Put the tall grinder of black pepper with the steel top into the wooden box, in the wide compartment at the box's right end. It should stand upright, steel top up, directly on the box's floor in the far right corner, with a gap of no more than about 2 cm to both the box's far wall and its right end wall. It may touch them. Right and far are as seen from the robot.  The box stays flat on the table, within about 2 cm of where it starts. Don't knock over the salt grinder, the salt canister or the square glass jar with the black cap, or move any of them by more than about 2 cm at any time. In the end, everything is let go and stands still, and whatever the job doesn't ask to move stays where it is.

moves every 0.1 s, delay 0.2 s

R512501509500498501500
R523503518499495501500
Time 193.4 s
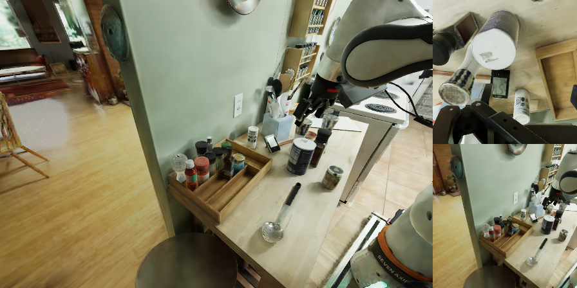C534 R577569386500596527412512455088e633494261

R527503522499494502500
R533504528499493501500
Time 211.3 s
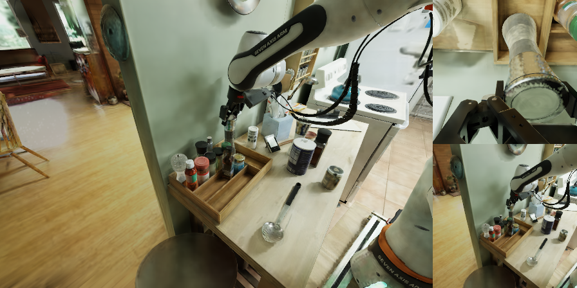C534 R514589425482597518433501425065e592487323

R495504505
R495504505
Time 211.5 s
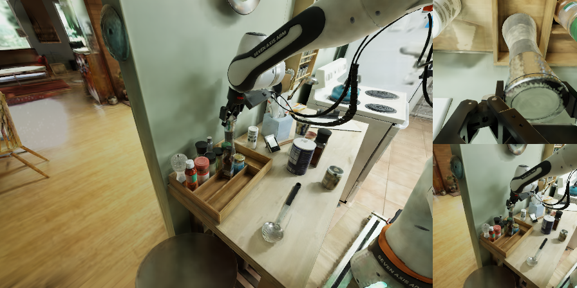C534 R514590425482597518433501425065e592487323

R495504505
R496504505
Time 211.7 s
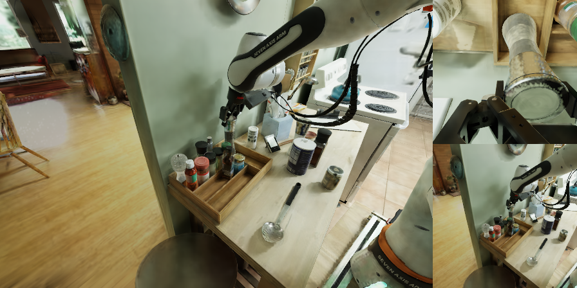C534 R513590425482597518433501425065e592487323

R497503505
R498501504
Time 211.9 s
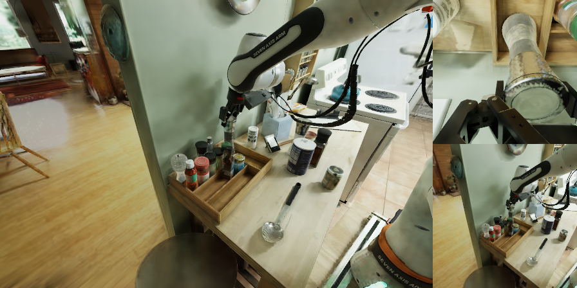C534 R513591425481597517433500426065e592487323

R498500503
R499500502
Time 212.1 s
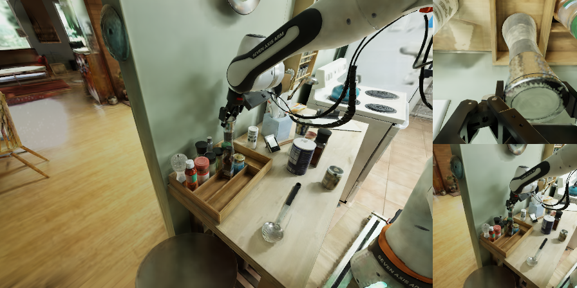C534 R513591425481597517433500426065e591487324

hold
hold
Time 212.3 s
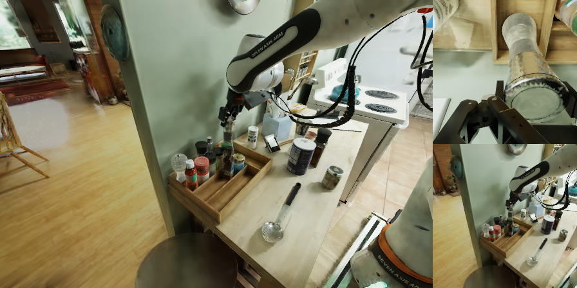C534 R512591426481597517433500426065e591487324

hold
hold
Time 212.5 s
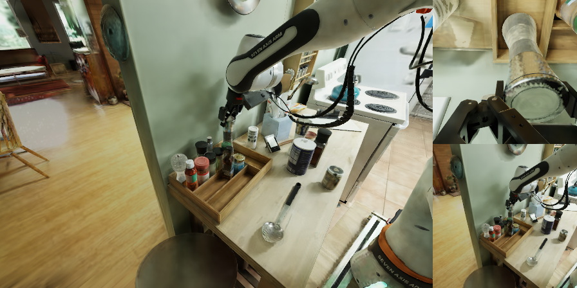C534 R512591426481597517433500425065e591488324

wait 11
R501500498499500500524
R501500498499500500524
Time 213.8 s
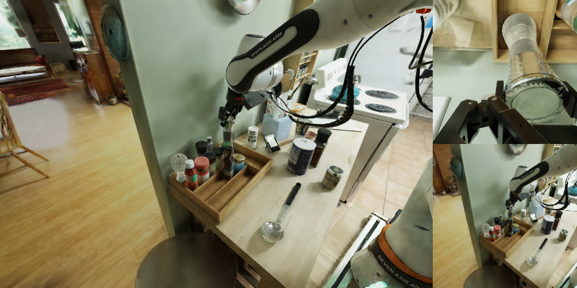C534 R512591426481597517433500425065e591488324

R501500499499500500524
R500500499500500500516
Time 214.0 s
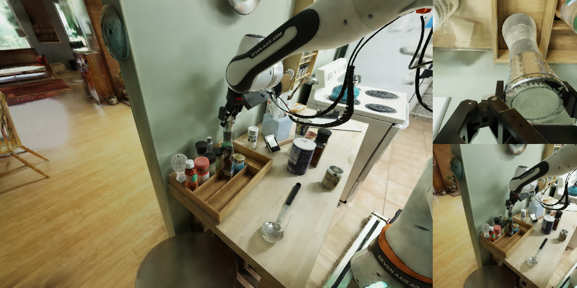C534 R512591426481597517433500425068e591488324

R500500499500500500507
hold
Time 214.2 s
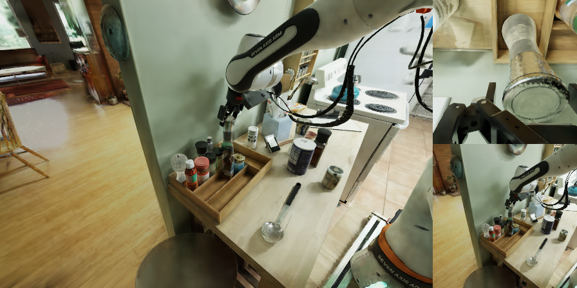C534 R512591426481597517433500426084e591488324

hold
hold
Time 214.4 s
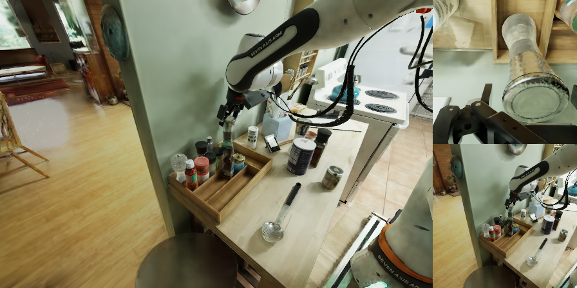C534 R512591426481597517433500425088e591488324

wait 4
R505480495
R509460492
R516442486
R523432482
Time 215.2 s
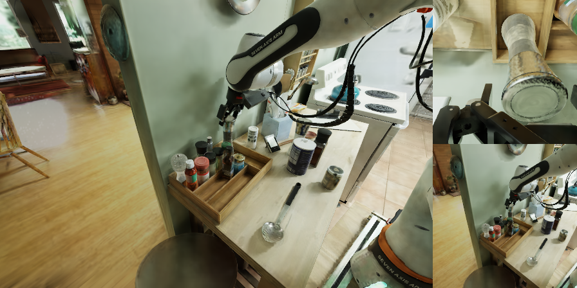C534 R512590425481597516433499425088e592487324

R521450486
R516472491
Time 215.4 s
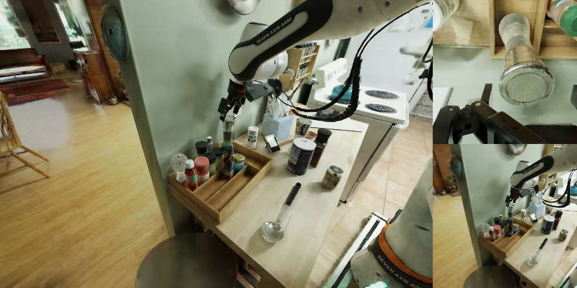C534 R514581423480597516434498425088e595485321

R510493496501502498500
R507505500501502497500
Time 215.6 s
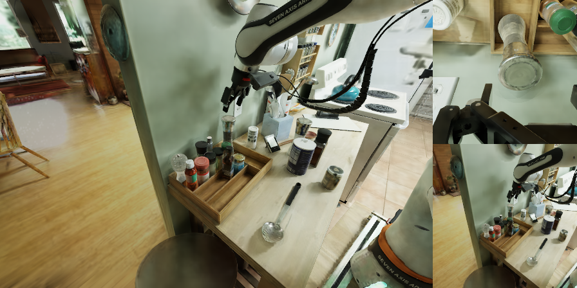C534 R516572421479596516435498424088e600483317

R505508502501502497500
R504506503501502497500
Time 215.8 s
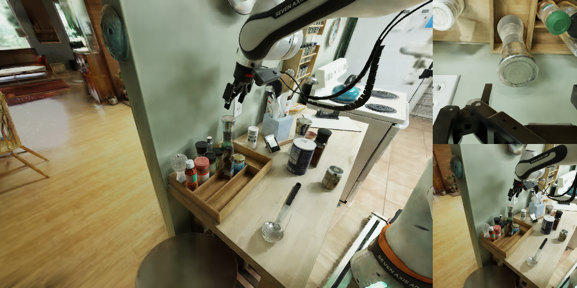C534 R517570420478596515435497424088e602483316

R502504503
R500502503
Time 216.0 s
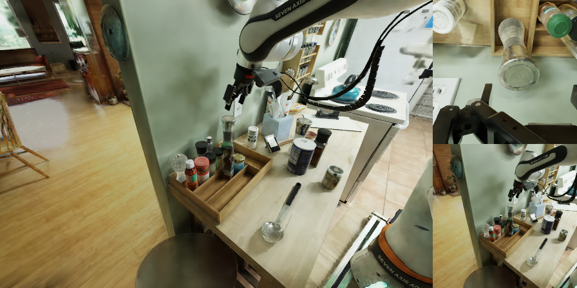C534 R518571420480597516435498424088e602483316

R499501503
R498500502
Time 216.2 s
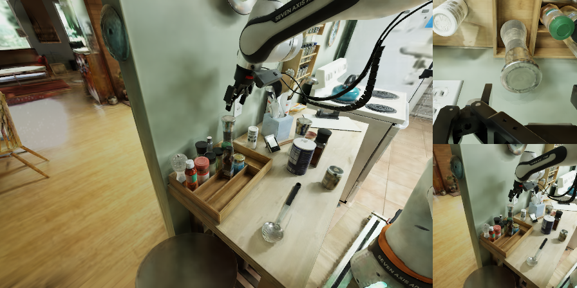C534 R519571420481597516434499425088e602483316

R498500502
R498499502
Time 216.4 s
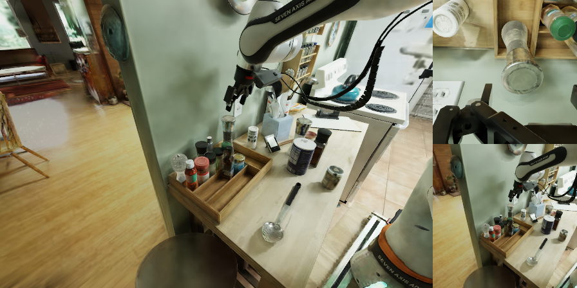C534 R519571420481597516434500425088e602483316

R498499502
R498499502
R498499502
R498499502
R498499502
hold
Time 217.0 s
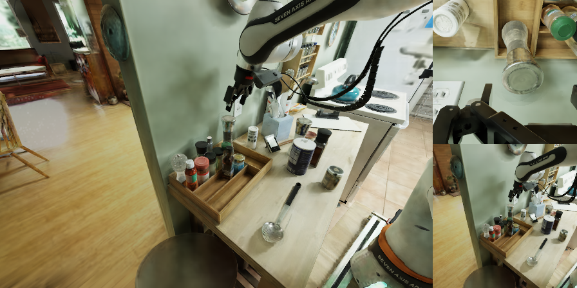C534 R519571420481597516433500425088e602483316

hold
hold
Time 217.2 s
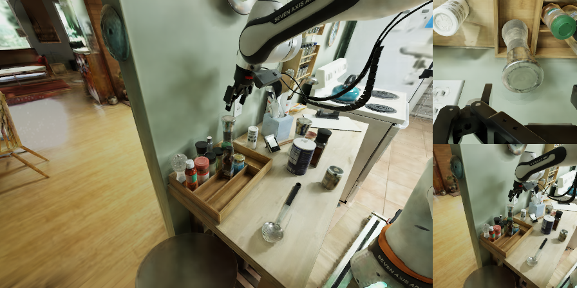C534 R518571420481597517434500425088e602483316

hold
hold
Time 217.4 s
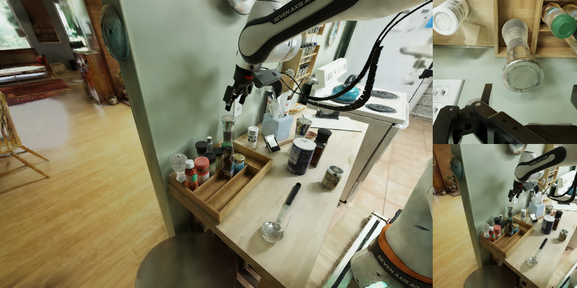C534 R518571421481597517434500425088e602483316

hold
hold
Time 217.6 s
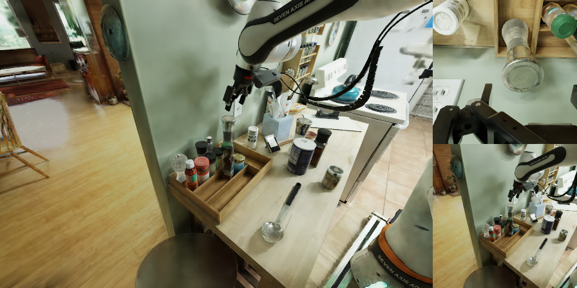C534 R518571421481597517434500425088e602483316

hold
hold
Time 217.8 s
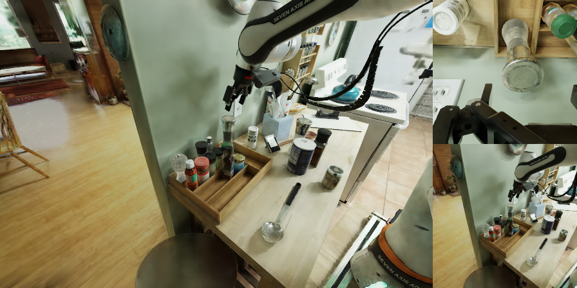C534 R518571421481597517434500425088e602483316

hold
hold
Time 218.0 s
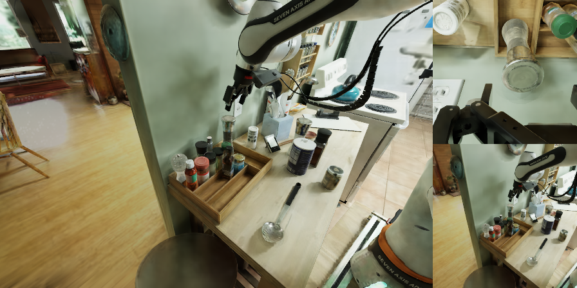C534 R518571421481597517434500425088e602483316

hold
hold
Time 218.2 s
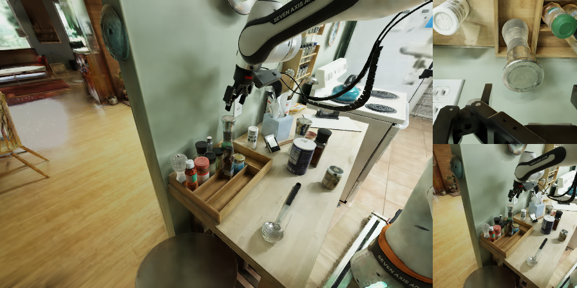C534 R518571421481597517434500425088e602483316

hold
hold
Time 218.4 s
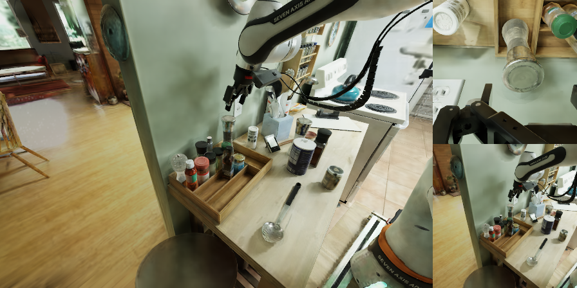C534 R518571421481597517434500425088e602483316

done
